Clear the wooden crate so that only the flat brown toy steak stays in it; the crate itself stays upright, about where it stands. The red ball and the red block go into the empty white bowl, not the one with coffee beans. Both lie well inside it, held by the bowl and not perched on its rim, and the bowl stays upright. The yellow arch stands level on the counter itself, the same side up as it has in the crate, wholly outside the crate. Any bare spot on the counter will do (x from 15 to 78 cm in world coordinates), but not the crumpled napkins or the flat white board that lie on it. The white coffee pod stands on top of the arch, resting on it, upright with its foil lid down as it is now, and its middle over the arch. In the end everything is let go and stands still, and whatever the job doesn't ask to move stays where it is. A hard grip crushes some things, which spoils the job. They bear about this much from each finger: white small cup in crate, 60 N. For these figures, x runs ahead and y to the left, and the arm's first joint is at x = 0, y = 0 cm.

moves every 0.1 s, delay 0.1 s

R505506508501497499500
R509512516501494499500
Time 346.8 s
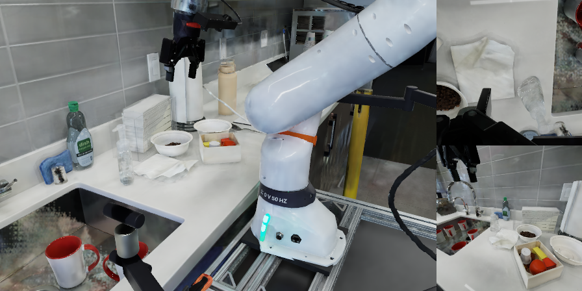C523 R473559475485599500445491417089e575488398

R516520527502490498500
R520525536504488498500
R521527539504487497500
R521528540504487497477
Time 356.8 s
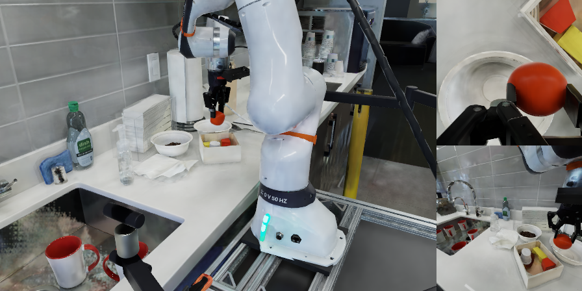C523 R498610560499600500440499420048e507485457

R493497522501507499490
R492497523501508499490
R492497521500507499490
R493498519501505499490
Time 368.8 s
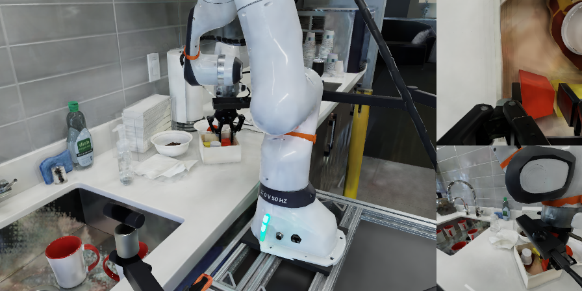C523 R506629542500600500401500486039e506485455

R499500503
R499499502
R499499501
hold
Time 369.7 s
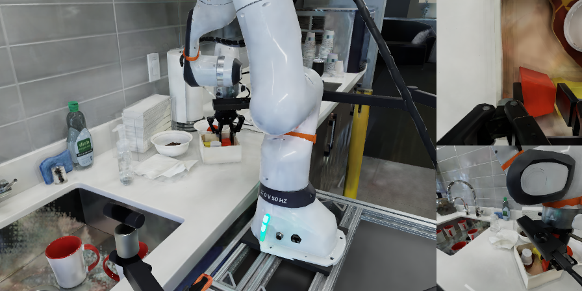C523 R506629543500600501401501486033e505486456

R500500499499500500471
R500500499499500500471
R500500499499500500471
hold
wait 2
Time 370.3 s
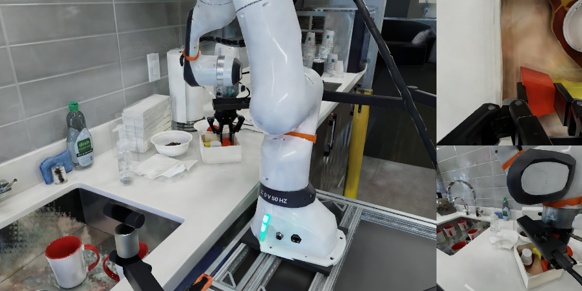C523 R505629542500600500401500486030e505486456

hold
R501494497
R501488494
R501471493
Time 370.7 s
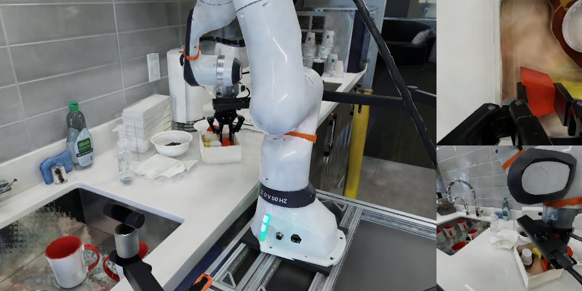C523 R506629542500600500401500485030e505485455

R500455492
R495438495500503502490
R491428498500505504490
R486445510500507505490
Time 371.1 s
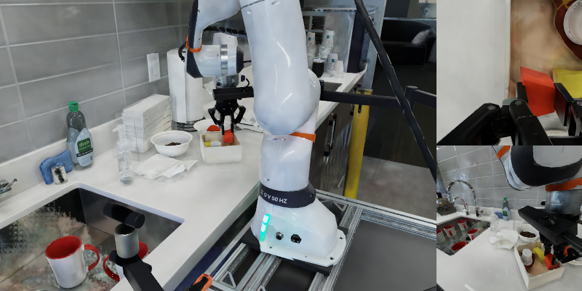C523 R507618544504600500401504484030e510482451

R482465522500507505490
R481485532500507502490
R486498527499506499490
R486506533499505497490
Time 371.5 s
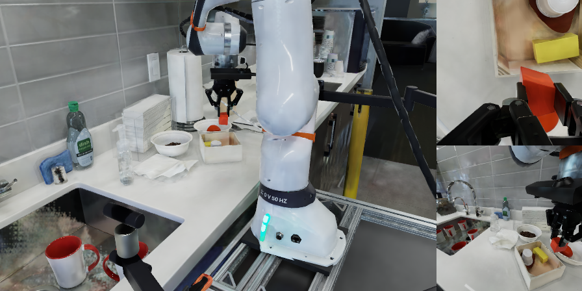C523 R503605550497600501400498491030e516479449

R486510538499505497490
R485509545500505498490
R489508537500503498490
R489507537500503498490
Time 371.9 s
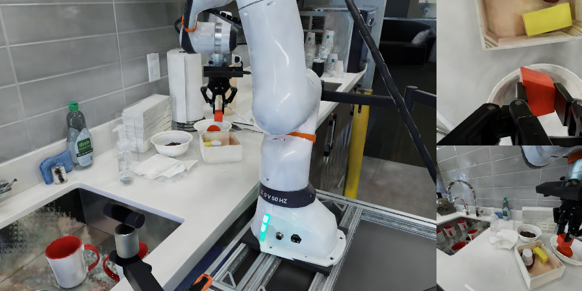C523 R499606560498600500400498496030e507484454

R488506535500503498490
R487504535500503499490
R489503529500503499490
R490502525500503500490
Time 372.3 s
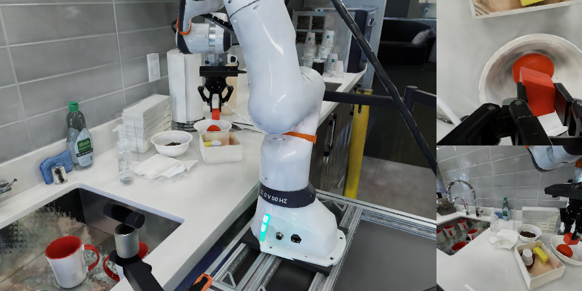C523 R496607569500600500400500498030e501490461

R491502522500503500490
R490501519500503500490
R491501517500503500490
R491501515500504500490
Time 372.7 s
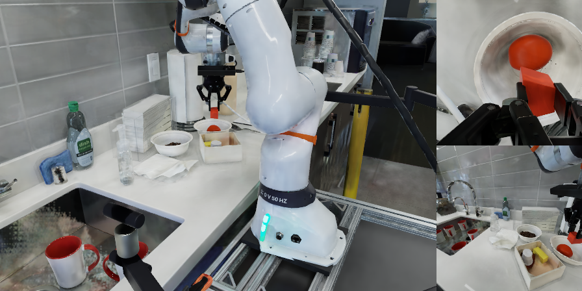C523 R495608575500600500400500499030e499494465

R492501512500504500490
R492500511500504500490
R492500511500503500490
R492500511500504500490
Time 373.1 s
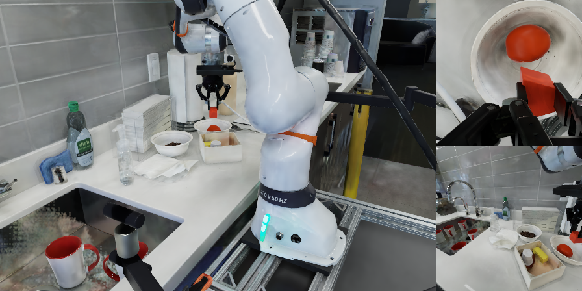C523 R494608578500600500400500500030e498497467

R492500509501503500490
R493500507501503500490
R494500504501503501490
R494499503500503501490
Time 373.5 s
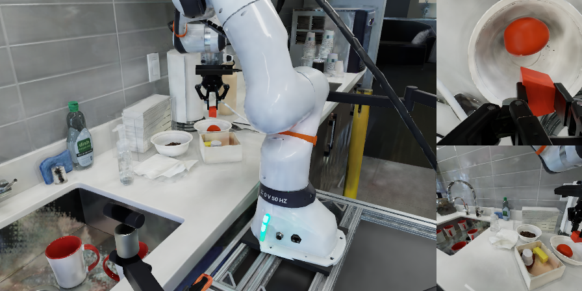C523 R493608579501600500400501501030e497498469

R495499502500503501490
R495499502
R495499502
R496500501
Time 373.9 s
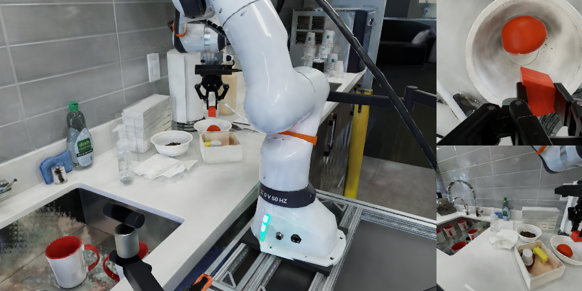C523 R493608580500600500400500502030e497498469

R498500500
hold
hold
hold
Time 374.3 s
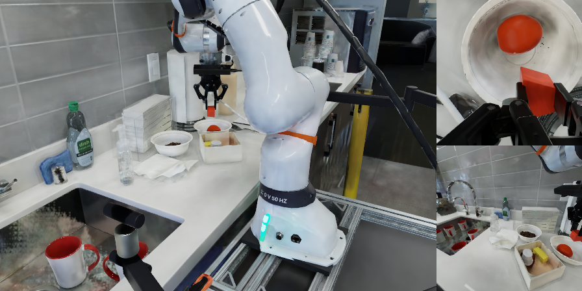C523 R492608580500600500400500504030e497499469

hold
R498508500
R496517500
R496528500
R497533501
R499531504
R500527505
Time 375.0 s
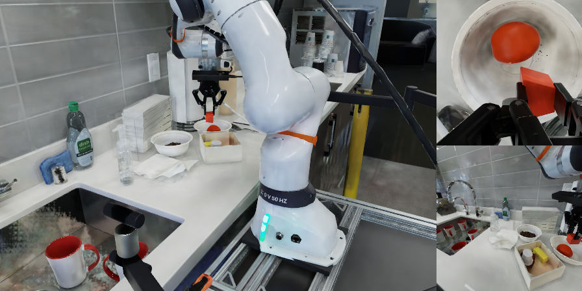C523 R490615579499600498400499505030e495501471

R501522505503499499490
R501517505503498500490
R501514504503498500490
R501512504502498500490
